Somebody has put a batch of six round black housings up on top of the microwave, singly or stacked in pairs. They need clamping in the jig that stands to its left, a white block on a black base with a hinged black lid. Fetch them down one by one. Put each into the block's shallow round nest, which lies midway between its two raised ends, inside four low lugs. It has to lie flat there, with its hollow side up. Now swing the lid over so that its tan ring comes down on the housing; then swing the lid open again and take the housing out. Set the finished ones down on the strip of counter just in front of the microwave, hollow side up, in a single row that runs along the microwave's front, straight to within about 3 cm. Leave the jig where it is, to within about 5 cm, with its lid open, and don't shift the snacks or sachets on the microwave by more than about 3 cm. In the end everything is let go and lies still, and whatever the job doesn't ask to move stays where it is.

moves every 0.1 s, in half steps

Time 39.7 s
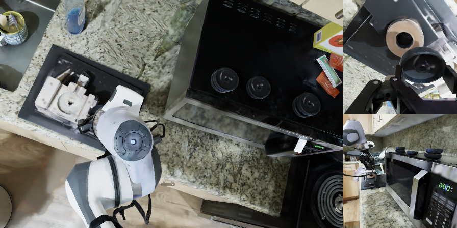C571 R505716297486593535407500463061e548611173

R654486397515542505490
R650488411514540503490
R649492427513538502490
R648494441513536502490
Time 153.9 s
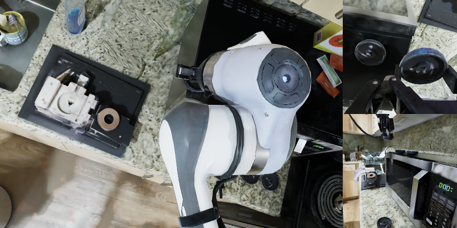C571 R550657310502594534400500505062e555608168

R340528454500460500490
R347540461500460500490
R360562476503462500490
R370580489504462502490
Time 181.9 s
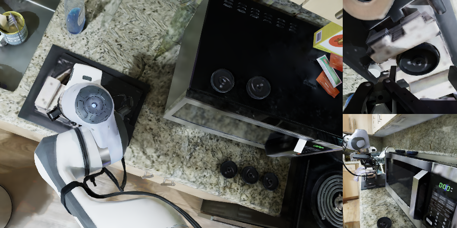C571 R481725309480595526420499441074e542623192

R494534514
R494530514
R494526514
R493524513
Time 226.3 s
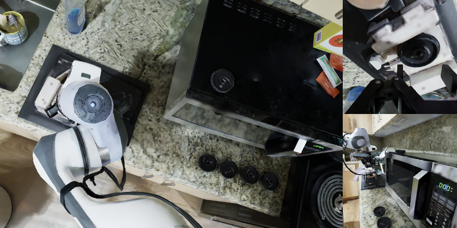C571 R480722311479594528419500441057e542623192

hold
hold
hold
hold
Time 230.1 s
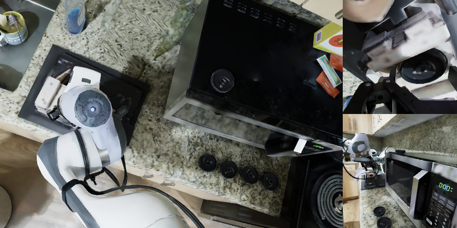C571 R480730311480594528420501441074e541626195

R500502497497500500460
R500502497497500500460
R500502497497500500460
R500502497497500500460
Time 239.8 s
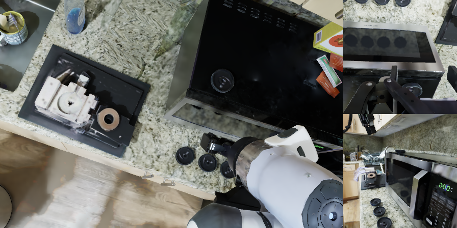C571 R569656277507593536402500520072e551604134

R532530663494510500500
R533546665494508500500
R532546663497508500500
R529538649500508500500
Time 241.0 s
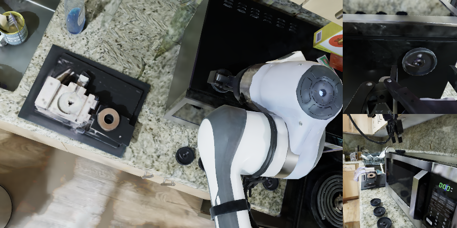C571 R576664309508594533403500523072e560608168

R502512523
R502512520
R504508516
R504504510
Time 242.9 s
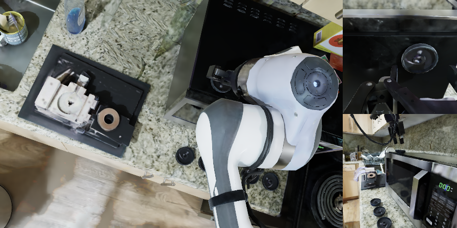C571 R576665312509594533403501525072e560609171

hold
hold
hold
hold
R501512510501500501510
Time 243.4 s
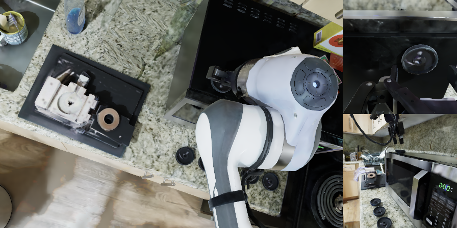C571 R576665312509594533403501525073e560609171

R502522520501500501510
R504534527501500501507
R505540537
R505540537
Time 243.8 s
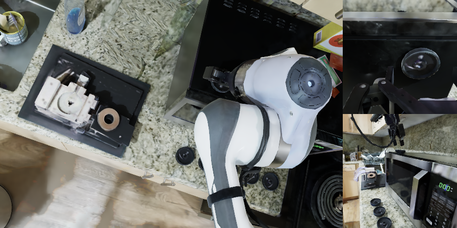C571 R576669313509594532403500525082e561609172

R503536535
R502530528
R501526524
R501520521
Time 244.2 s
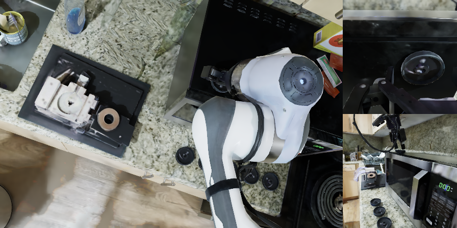C571 R576674315508594532403500525082e561610174

R501518518
R501514518
R501510518
R501506518
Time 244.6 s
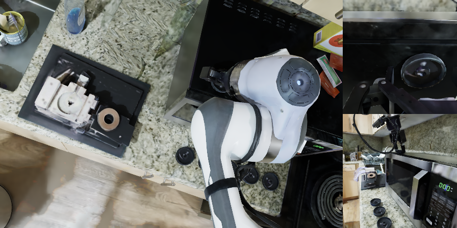C571 R576675315508594532403500525082e561611174

R501506518
R501506518
R502506517
R501506516
R500504511
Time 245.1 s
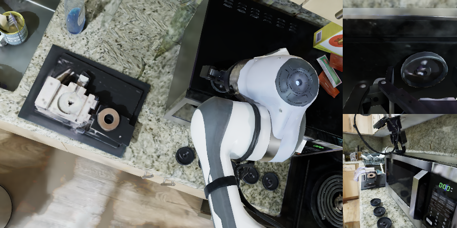C571 R577676316509594533403500525082e562611175

R498500507
R498496504
R498494504
R500494503
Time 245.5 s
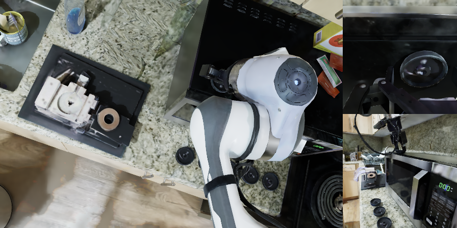C571 R577676317509594533403500525082e562611175

hold
hold
hold
hold
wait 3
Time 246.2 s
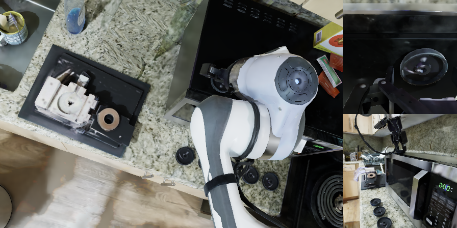C571 R577675317509594534403500525082e562611175

R499500496497500500460
R499500496497500500460
R500500497500500500460
R500500500500500500460
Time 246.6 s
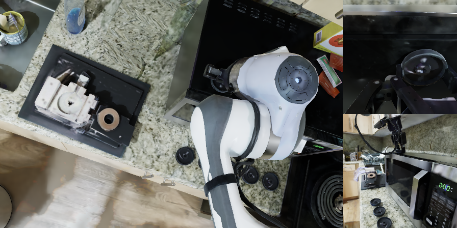C571 R577675317509594533403500525059e562611176

R500502500500500500460
R500502500500500500460
R500502500500500500460
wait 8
R499486496
R499468490
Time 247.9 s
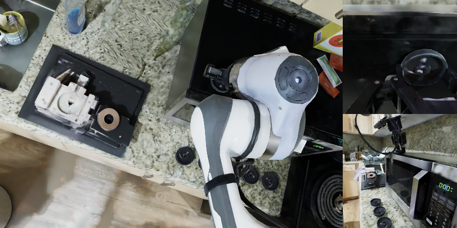C571 R577675317509594533403500525059e562611175

R495442483
R492418477
R457416467500490500490
R420424460500482500490
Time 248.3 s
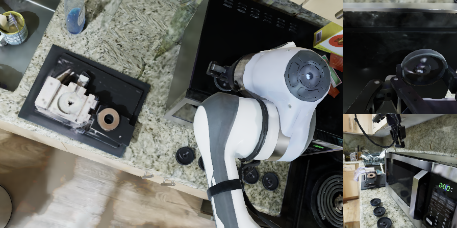C571 R575667315509594533403501524059e561610174

R372450453500470500490
R341470450500462503490
R327490447500456503490
R326500442498456504490
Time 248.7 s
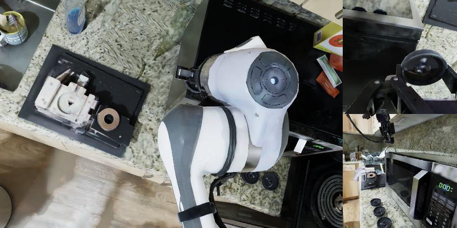C571 R552662311504594534400501508059e556608169

R333516447500454503490
R337528454501454504490
R347548467501454504490
R355564478504456504490
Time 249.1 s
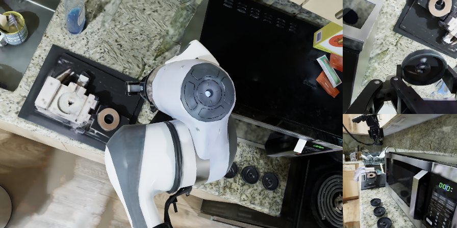C571 R527668305497595532401502487059e553608167

R370582491504458504490
R378596503506460506490
R387606512504460507490
R392610517504462507490
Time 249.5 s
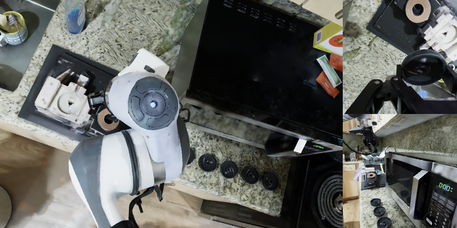C571 R508683305491594532405502468059e551609171

R392610520504462507490
R392608523506464506490
R393604522506464506490
R395602523507464504490
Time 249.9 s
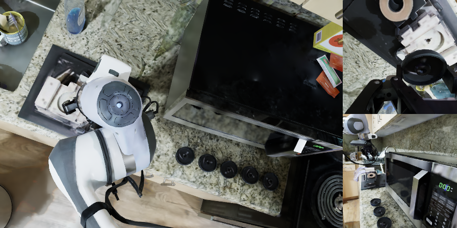C571 R492701307484594529412500453059e548614181

R413592522506468503490
R429584524504474502490
R450568526504482502490
R467556526504486502490
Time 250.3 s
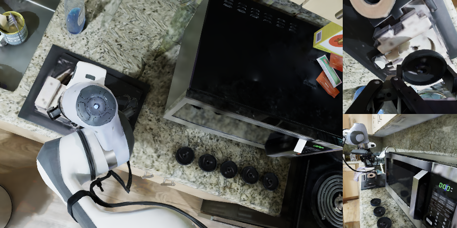C571 R482717308481594527418500443059e546620189

R478542524503490500490
R487534521503494500490
R491524520
R495518518
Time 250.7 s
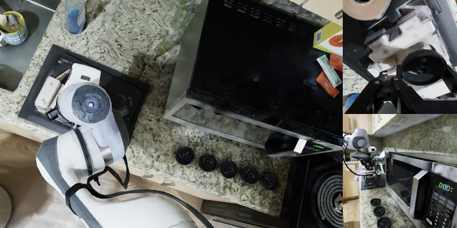C571 R480725308481595525419499441059e545624194

R497506517
R498496516
R497490514
R497486514
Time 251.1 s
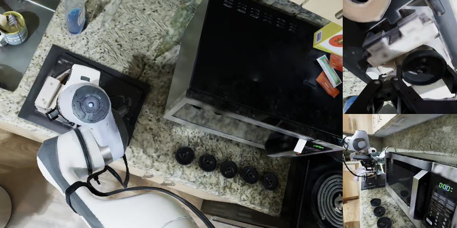C571 R480726309481595525419499441059e545625195

R498486513
R500488511
R501494507
R501496501
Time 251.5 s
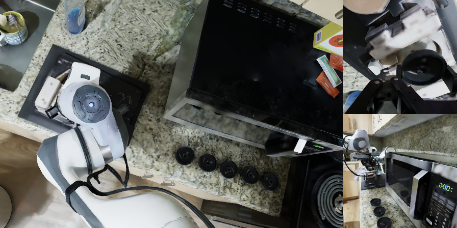C571 R480725311480594527419500441059e545625195

hold
hold
hold
R501508499496500498490
R503516497494500497490
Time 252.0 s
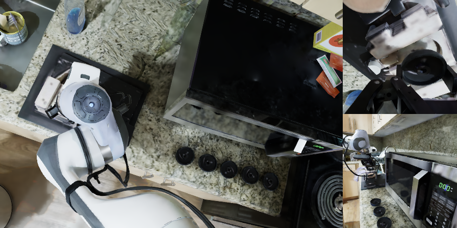C571 R480725311480594527419500441059e545625195

R503520497493500496490
R501524499493498496490
R501522499493500496490
R500520500493500496490
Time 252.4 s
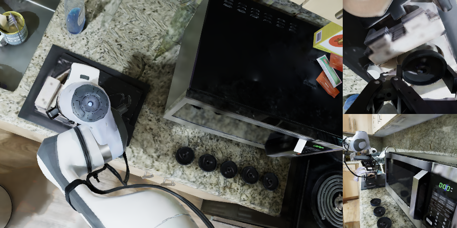C571 R480728310481595526420500440059e544626196

R500518500493500496490
R500516500494500497490
R500512500494502497490
R501508499
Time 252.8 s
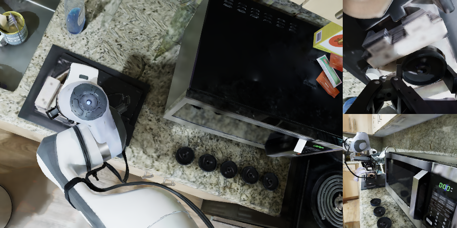C571 R480729311482595525420501440059e544627197

R501504499
R501504499
R503504497
hold
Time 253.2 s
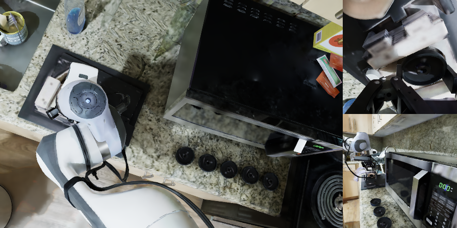C571 R480730310483596524420501440059e543627197

hold
hold
hold
hold
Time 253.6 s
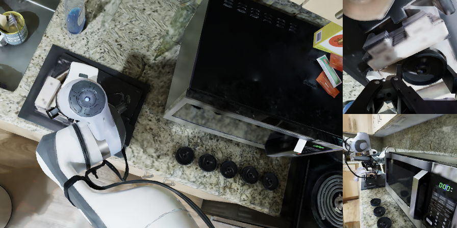C571 R480730310483596523419500441059e543628197

hold
hold
hold
R500498500500498500514
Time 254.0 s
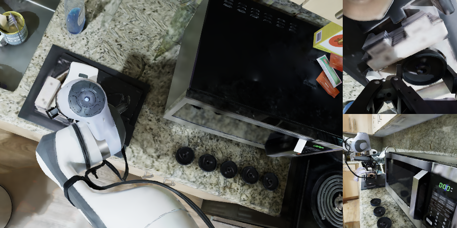C571 R480730310483596523419500441059e543628197

R500498500500498500513
R500498500500498500513
R499500499500498500507
hold
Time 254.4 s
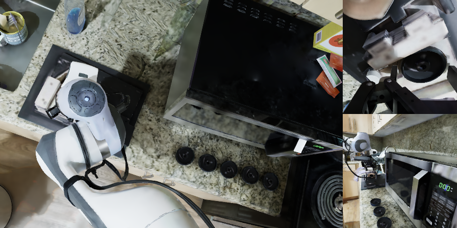C571 R480730310483596523419500441072e543628197

hold
hold
hold
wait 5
R501484499
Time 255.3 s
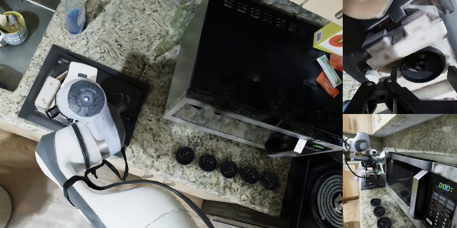C571 R480730310483596523420500440072e543627197

R503468500
R503444500
R504426499
R515420475509496489500
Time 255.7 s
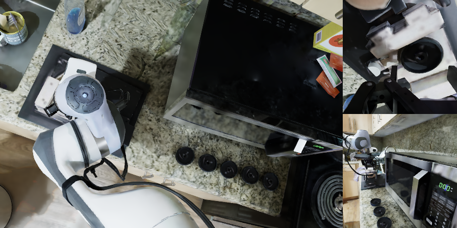C571 R479724311484596524420501440072e543626195

R527422450516488476500
R539440422525482462500
R548456399531480451500
R559474391535480450500
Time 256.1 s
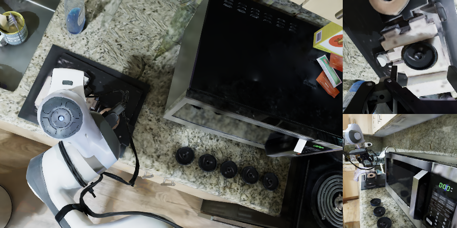C571 R483716304500594534430524432072e543619186

R565484391538480450500
R576500397539480451500
R581510403539480454500
R581520408538478456500
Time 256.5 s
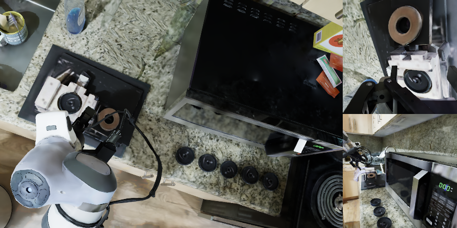C571 R493717292521582553452556433072e542612174

R578524411536476457500
R572530428536476457500
R571534444535476456500
R563538470532480461500
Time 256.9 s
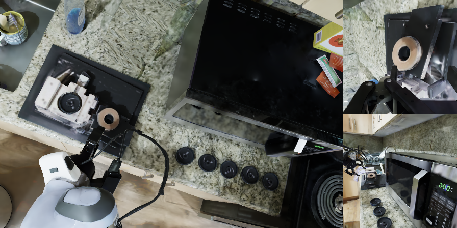C571 R503723284531563571480577440072e542610169

R554542493528484468500
R539540509517490481500
R526542519510496490500
R515536522
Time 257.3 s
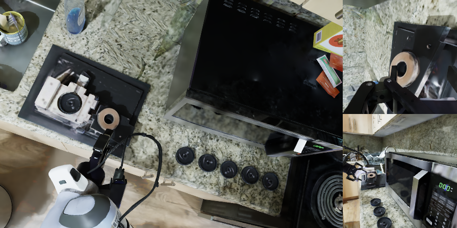C571 R510729285534552578494584446072e541611172

R507530521
R501520516
R498512510503502506500
R498508504503502506500
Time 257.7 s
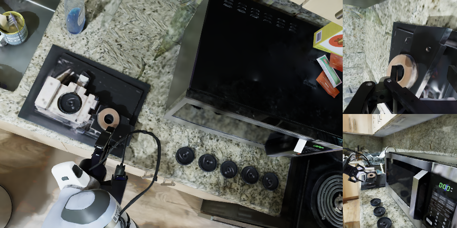C571 R511731287534552578495584447072e541612175

R499504501503502506500
R499504501
R499504499
R499504499
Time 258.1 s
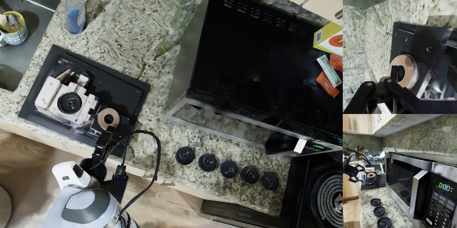C571 R511731288534551579493585447072e540612175

R496504498
R496504498
R497502500
hold
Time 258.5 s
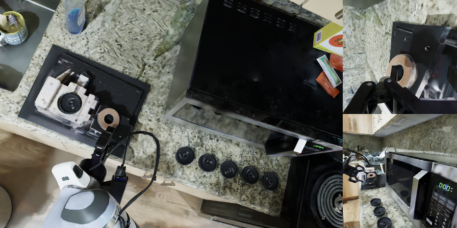C571 R511732287534551579492585448072e540613175

hold
hold
R501508504499500499485
R503516509499500499485
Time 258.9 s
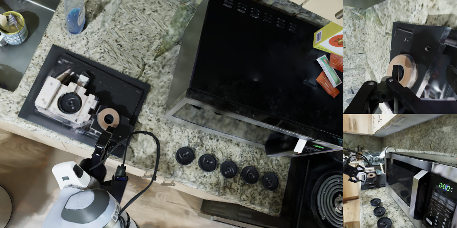C571 R511732288534551579493585448064e540613175

R505516517499500499488
R509514524
R511508529
R513506531
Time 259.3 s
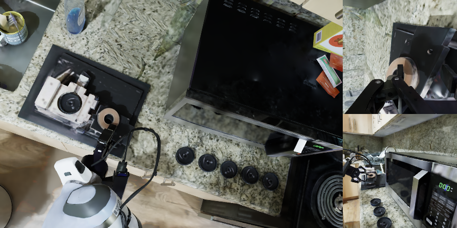C571 R512734291535551579493585448057e540614178

R512490524496494493500
R511474517490488484500
R508452509484478471500
R508428503480474461500
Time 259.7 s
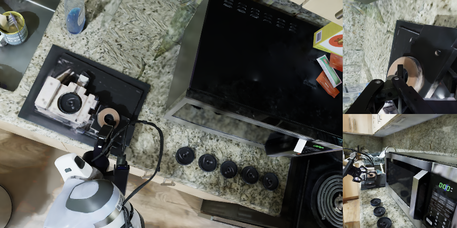C571 R512732293533552579504583444057e540614178

R503400503477470453500
R499378501474466447500
R480374505469458436500
R464376509466452427500
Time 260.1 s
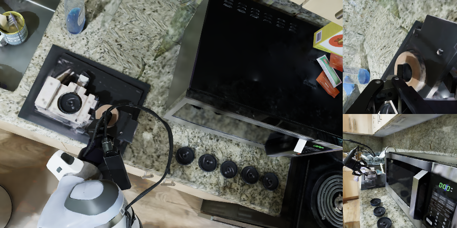C571 R510719294532553578537569438057e542611172

R447394512464446419500
R437414513461444413500
R433440511458442410500
R431458508458442407500
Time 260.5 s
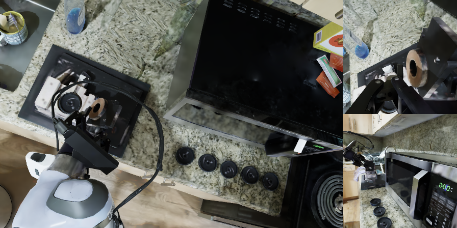C571 R499706296531553579578533447057e542610169

R436478514455440407500
R442494520455440407500
R447504529455440407500
R451510533455440407500
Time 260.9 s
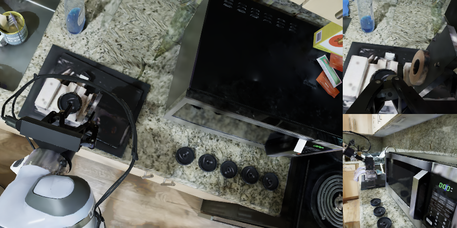C571 R490704300531554579595482475057e539612172

R448516533454442408500
R446520533454442408500
R443528530457444414500
R443534527459446417500
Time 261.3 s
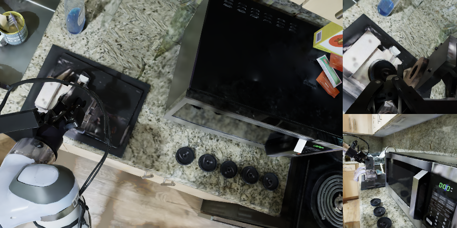C571 R483706305531554578579439511057e535616178

R451542522465454428500
R459544517469462438500
R467542515474468447500
R476536512477472453500
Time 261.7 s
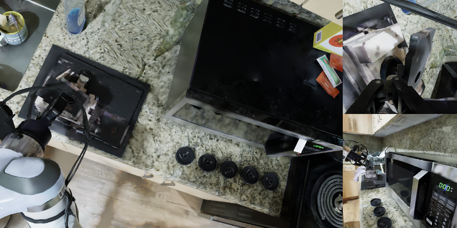C571 R476713307531556577553423535057e531621184

R481530509480476459500
R487526510484480463500
R491522508487484469500
R494520506488486470500
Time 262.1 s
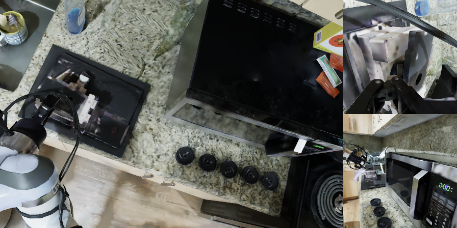C571 R473718308531557576535419546057e528624187

R496516504489488474500
R498514504491488476500
R500510503493492481500
R501506501495496486500
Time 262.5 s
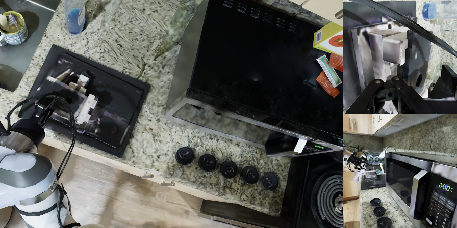C571 R471722309531557576526418551057e527626189

R503502500497498489500
R503500497497500491500
R502498496499500493500
R503500494497500494500
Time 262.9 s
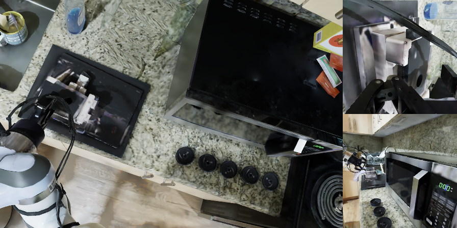C571 R471723309532557576524418551057e527627189

R502502493
R502502493
R502504490
R502504490
R502504490
R503502492
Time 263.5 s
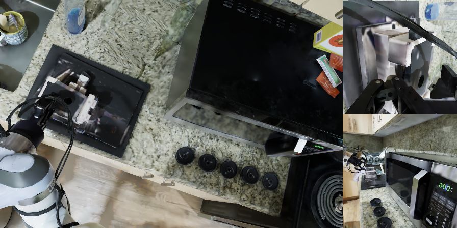C571 R471723308532557576524418551057e526627189

R503502492
R503500492
R503500494
R504500496
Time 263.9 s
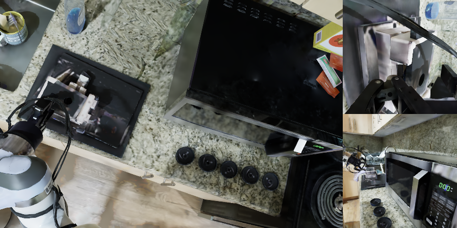C571 R471723307533556576522417551057e526627189

R504502499
R506502500
R504502499
hold
